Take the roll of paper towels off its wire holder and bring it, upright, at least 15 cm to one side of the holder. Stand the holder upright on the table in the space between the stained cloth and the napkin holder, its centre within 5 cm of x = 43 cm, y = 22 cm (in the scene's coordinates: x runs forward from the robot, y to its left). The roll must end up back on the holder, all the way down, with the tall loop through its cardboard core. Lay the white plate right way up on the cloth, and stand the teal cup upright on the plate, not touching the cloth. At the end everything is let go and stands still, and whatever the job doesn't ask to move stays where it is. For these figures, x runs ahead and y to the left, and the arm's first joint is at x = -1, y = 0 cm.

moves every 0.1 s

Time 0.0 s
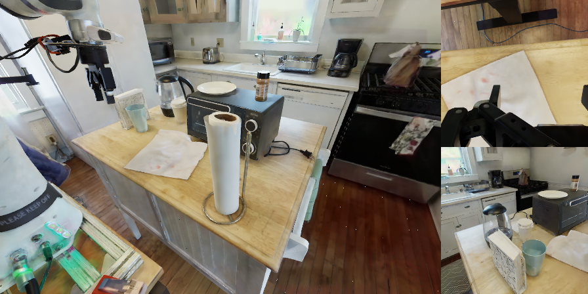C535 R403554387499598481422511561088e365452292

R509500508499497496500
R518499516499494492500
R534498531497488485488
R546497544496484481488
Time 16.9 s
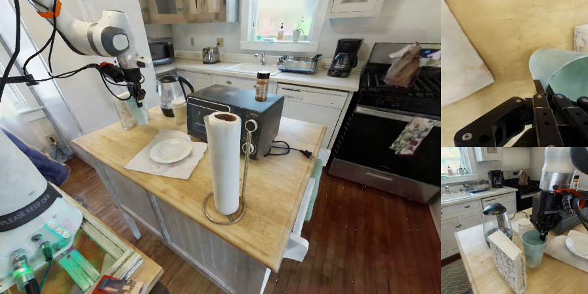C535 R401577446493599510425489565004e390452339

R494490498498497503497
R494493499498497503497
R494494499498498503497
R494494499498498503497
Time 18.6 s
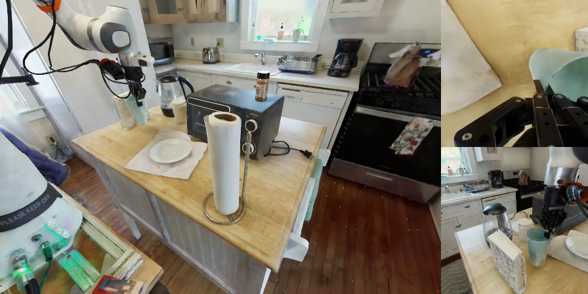C535 R405575441489599508429487570004e388451335

R553498435500521498497
R557497430501523497497
R558497427501524497497
R557497427501524497497
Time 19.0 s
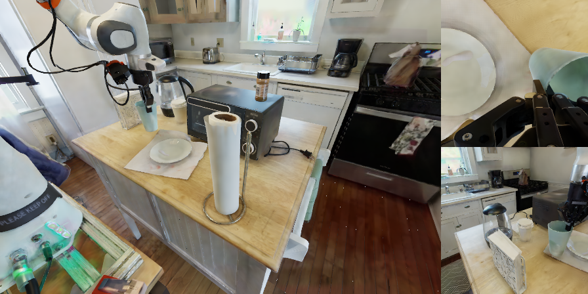C535 R423575422491599508448488584004e382448326

R556497428502525497497
R555497429502525497497
R553502433502524497497
R551508437502523497497
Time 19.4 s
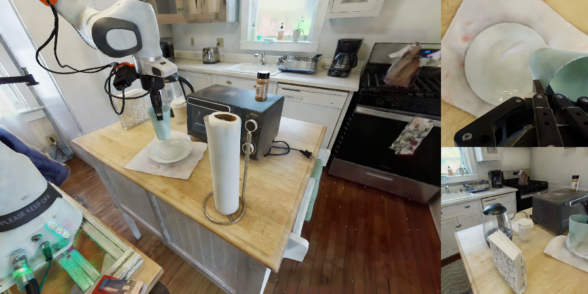C535 R441574401494599510470488595004e378448319

R536520455501517497497
R524531471501511498497
R511534487501506498497
R506535496501503498497
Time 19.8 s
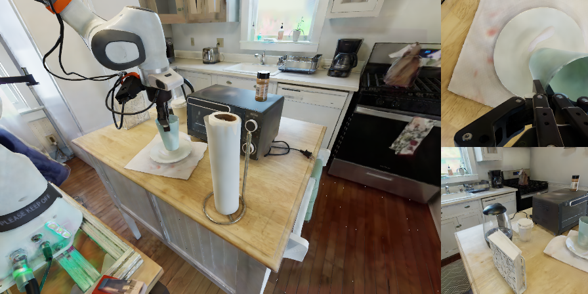C535 R448580391497599511481488597004e379448318

R505526500
R504517502
R504510503
R504506503
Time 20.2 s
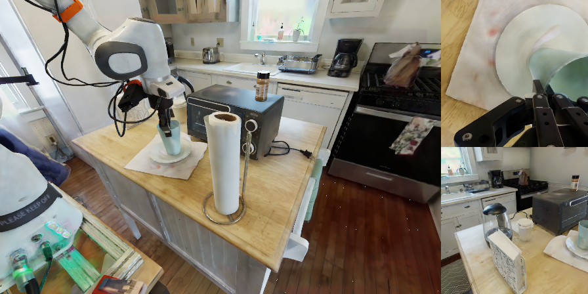C535 R448585391497599512482488598004e382448321

R503504503
R501503502
R500502501500501500533
R499502500500501500533
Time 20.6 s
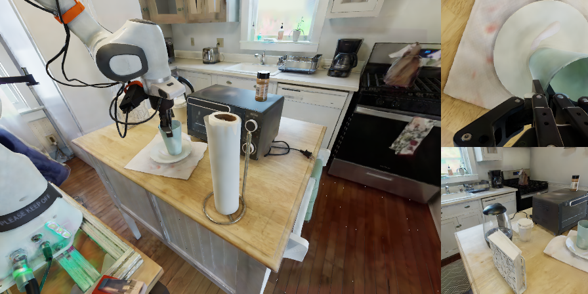C535 R449586392498599512482487598010e383448321

R499502500500500500532
R499501500499500500522
R499499500499500500512
hold
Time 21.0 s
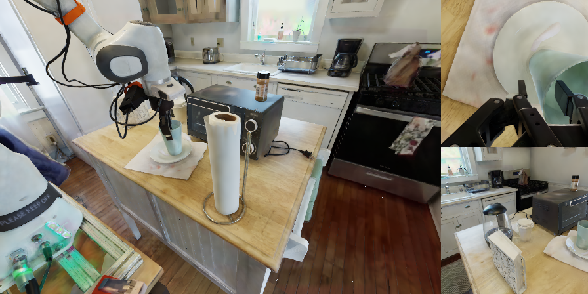C535 R449586392498599512482487598037e384448321

hold
hold
R501498499
hold
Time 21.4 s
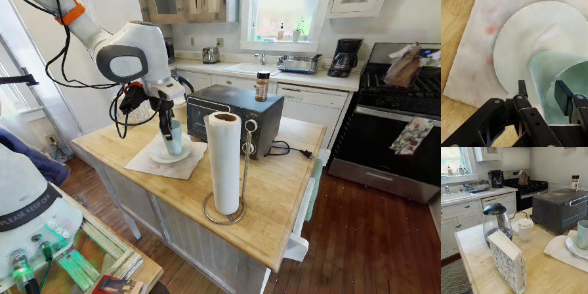C535 R449586392498599512482488598037e384448321

hold
hold
hold
hold
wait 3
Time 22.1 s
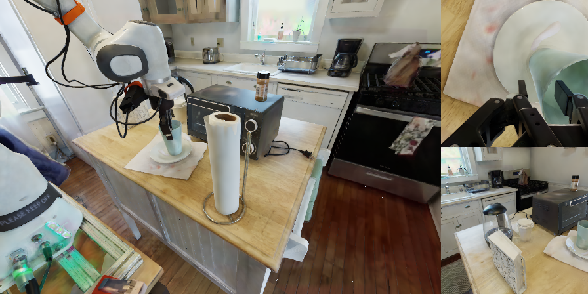C535 R449586392498599512482488598037e384448321

hold
hold
hold
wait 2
R501488498
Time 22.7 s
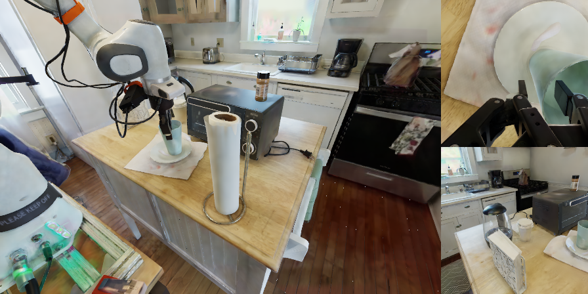C535 R449586391498599512482488598037e383448321

R501476497
R508458488500504499505
R515444479499507498505
R525438466498512497513
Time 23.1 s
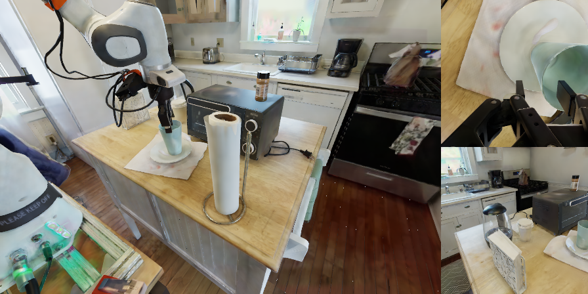C535 R452575388498599510486490598043e376448316

R532437457498516496509
R536439452497518495517
R537442451497519495509
R537444452496519496517
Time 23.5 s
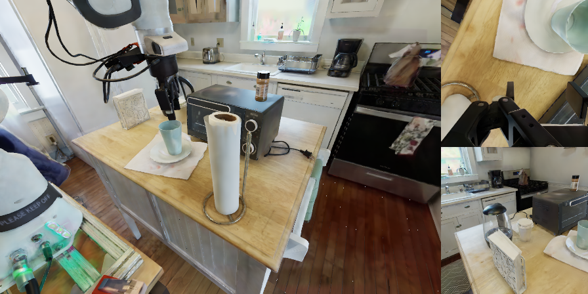C535 R463555373505600506504494600061e365449310

R538445454496519496509
R540447454497519496516
R542449454497519497508
R545455451497520497513
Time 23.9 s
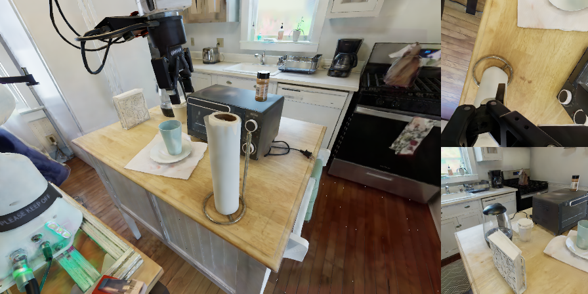C535 R476538357511599500525497597079e360450310

R547460450497520497506
R549471450497519497509
R551480451497518498500
R546492460497514499500
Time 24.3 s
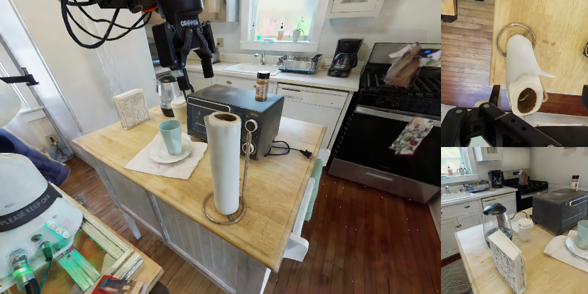C535 R489527339516598494545499590088e363450312

R541499469498511500500
R529504485499506501500
R519505497
R512505505
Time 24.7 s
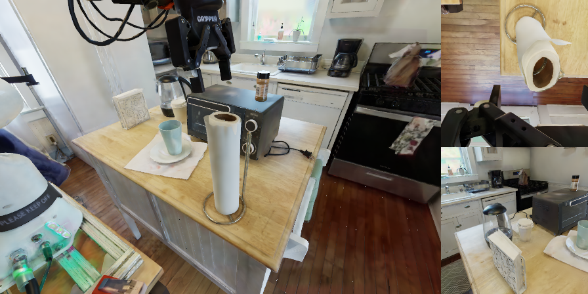C535 R496527332515598490552500586088e369448313

R508504507
R506504507
R505504507
R504503506
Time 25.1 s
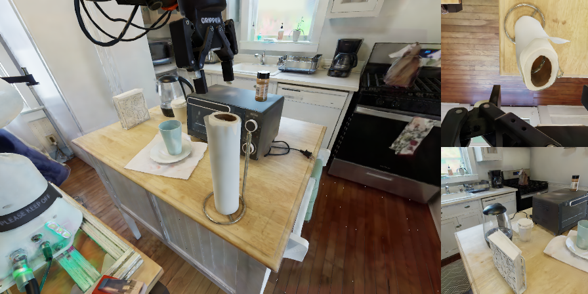C535 R497527332515598490552501586088e370448314

R503502506
R502501505
R501500503
hold
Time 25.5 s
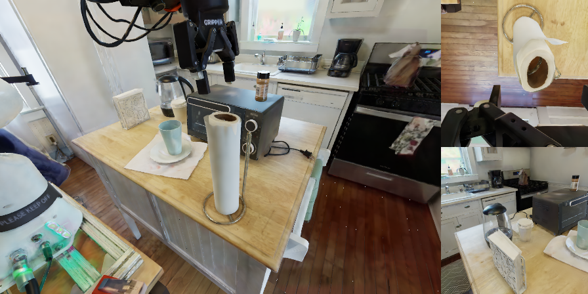C535 R498528333514598490551501586088e372448314

hold
hold
R501511502
R502523502501502500500
R503540502
